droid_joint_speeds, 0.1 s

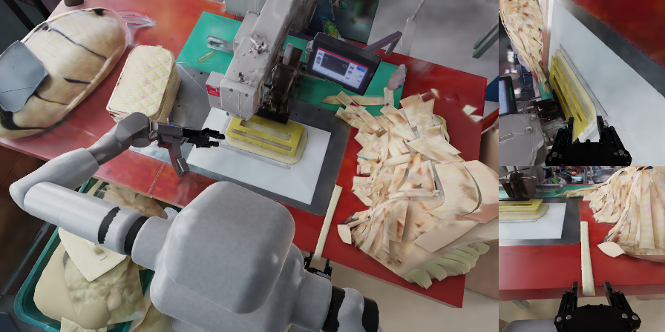R joints -71 49 -35 -128 -2 -24 -63, 132 -220 21, 90 -5 -42, -5 -100 1, 45. L joints -3 74 28 -100 35 -39 -8, 394 216 55, 39 -75 -53, -33 42 -84, 39. Camera -20 -46 1050, 34 12 -93, 34 -94 0

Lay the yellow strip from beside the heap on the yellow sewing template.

[0.11, -0.01, -0.01, 0.11, 0.06, -0.02, 0.11, 0.36, 0.00, 0.00, 0.00, 0.00, 0.00, 0.00, 0.00, 0.42]
